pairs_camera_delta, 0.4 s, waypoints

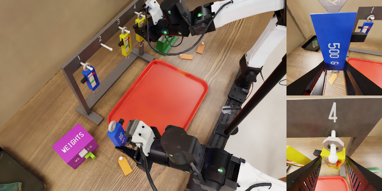R -6 -263 802, -74 -22 63, 57 -70 43, 56. L -54 125 564, -88 -12 47, 36 -80 48, 36. Camera 794, 0 -51 -86

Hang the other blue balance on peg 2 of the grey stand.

R: position x=+38 y=+27 z=+3 rotation rx=-0.8 ry=-0.3 rz=+2.5 grip=-41 | L: position x=+0 y=+0 z=+0 grip=-11
